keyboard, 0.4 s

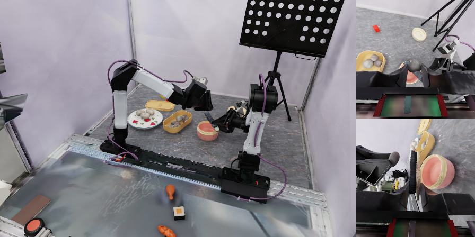R 193 713 1014, -80 17 58, 36 91 23, 32. L 156 642 1065, 55 36 75, 83 -29 -47, 38. Camera 817, 0 56 83, 100 0 0

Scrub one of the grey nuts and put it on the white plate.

R> x32 L> d5 f24 s24 e3 j1 x38
